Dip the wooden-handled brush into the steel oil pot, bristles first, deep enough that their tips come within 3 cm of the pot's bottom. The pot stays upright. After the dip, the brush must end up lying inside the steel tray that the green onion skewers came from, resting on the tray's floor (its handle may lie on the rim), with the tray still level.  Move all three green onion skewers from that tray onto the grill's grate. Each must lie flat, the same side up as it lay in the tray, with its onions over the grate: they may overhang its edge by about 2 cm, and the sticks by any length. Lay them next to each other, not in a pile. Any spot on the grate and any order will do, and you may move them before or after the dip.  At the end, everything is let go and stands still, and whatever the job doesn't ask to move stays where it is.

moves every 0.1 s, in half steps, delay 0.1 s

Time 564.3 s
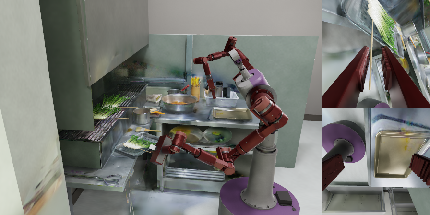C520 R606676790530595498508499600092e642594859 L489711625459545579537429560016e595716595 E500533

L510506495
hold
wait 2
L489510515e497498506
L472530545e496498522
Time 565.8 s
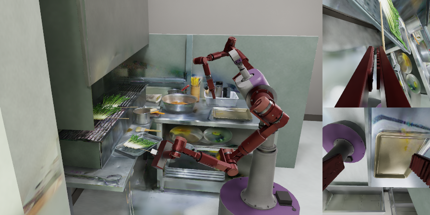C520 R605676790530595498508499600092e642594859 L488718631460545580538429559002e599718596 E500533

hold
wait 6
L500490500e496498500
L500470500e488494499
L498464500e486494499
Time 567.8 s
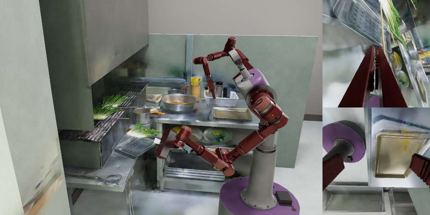C520 R605676790530595498508499600092e642594859 L496692622464543583539426555000e591713588 E500533

L595378432492510503500e453464438
L564428455492506503500e474476460
L524474481e488490483
L504496498
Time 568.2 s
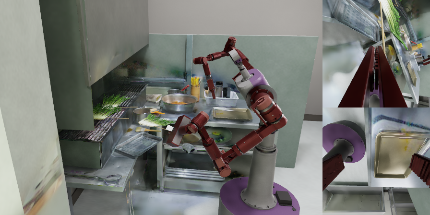C520 R605676790530595498508499600092e642594859 L512671609469547583542429556000e583707577 E500533

hold
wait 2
L486496497502496500500e496498504
L445488494506488499500e481488514
L396480487510478499500e464474526
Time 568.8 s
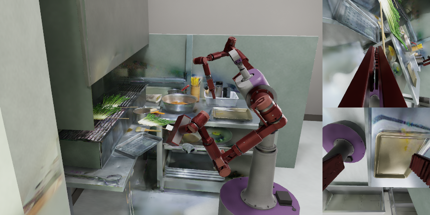C520 R605676790530595498508499600092e642594859 L508670609465545582540428556000e580705579 E500533

L357476483514472501500e452462537
L329476479514468501500e441450548
L321482482508466497500e435438553
L320486492504466498500e435428557
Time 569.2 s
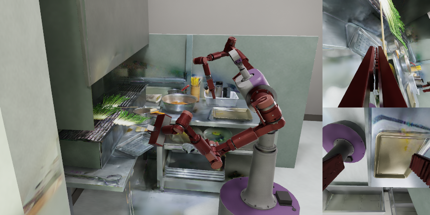C520 R605676790530595498508499600092e642594859 L478666604449539577527423557000e571697586 E500533

L335494503498472498500e441426556
L351494517492478499500e447422554
L374492527488482501500e457426549
L403496530486488501500e468438541
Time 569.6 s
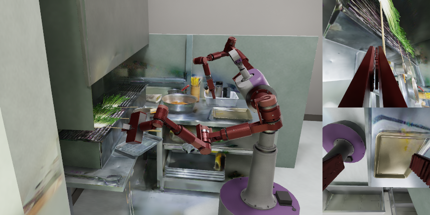C520 R605676790530595498508499600092e642594859 L444665605435542563514425564000e559682597 E500533

L431492529488492501500e477450531
L460490520492496501500e486470520
L485494510e495488509
hold
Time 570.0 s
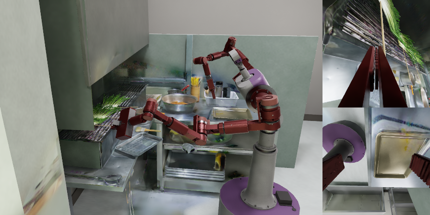C520 R605676790530595498508499600092e642594859 L431664610432546557511429570000e555673603 E500533

hold
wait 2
L495514507e502506502
L482538520e507512505
L480544522e507512505
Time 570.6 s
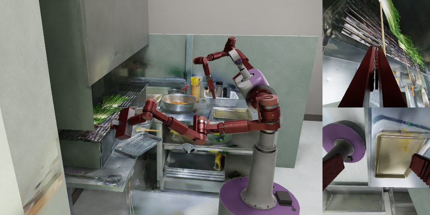C520 R605676790530595498508499600092e642594859 L429666611431545556511430570000e555673603 E500533

L491524513e505506506
L498506502
hold
hold
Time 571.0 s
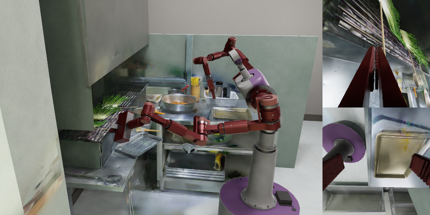C520 R605676790530595498508499600092e642594859 L428671613432546557511430570000e556674603 E500533

hold
R500500500500500500460 L500500502500500500516
R500500500500500500460 L500500502500500500516
R500500500500500500469 L500500500500500500507
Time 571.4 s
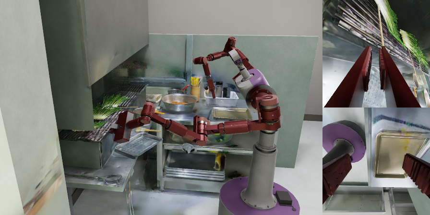C520 R605676790530595498508499600056e642594859 L428671614432546557511430570016e556674603 E500533

R500500500500500500484
R500500500500500500494
hold
hold
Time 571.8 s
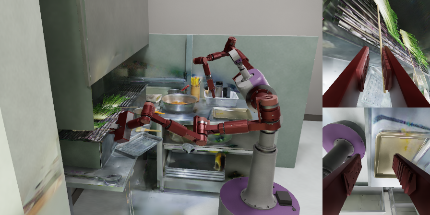C520 R605676790530595498508499600042e642594859 L428671614432546557511430570016e556675603 E500533

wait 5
L518486482e502504498
L560454443e503510492
L594436422e507516487
L584450435e505514487
L537480472e503506494
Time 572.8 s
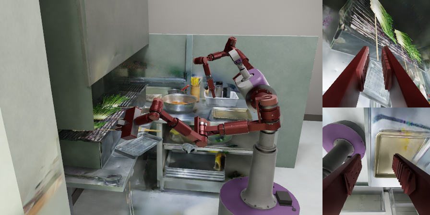C520 R606676790530595498508499600041e642594859 L443659601431545557512430570016e556676602 E500533

L508498495
hold
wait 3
R496502502502500502500e498500498
R483510508506504503500e487496495
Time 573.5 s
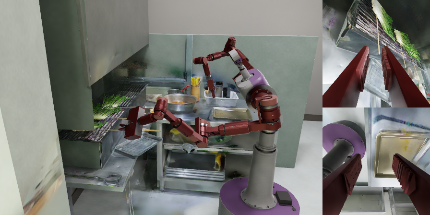C520 R605676790530595498508499600041e641594859 L444659600431545557512430570016e556677601 E500533

R463520516513506507500e475490489
R444528524521508512500e460486482
R427534530526508517500e447486477
R413540531528508521500e439486472
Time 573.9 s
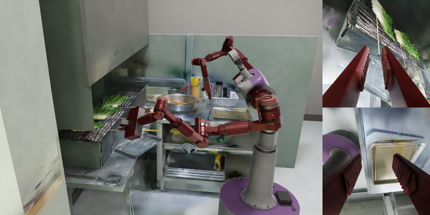C520 R596681794524597509514488598041e635592856 L444659600431545557512430570016e556677601 E500533

R397544531531508525500e426488463
R384544528531506529500e419492458
R374544521532504533500e412496451
R366542508528502537500e410504445
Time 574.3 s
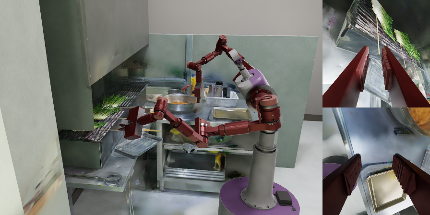C520 R573690801505595530525470592041e619590848 L444659600431546557512430570016e556677601 E500533

R356542493524498540500e407512439
R350542473521492542500e404520432
R352538453515488545500e410528429
R358538429509486545500e411536423
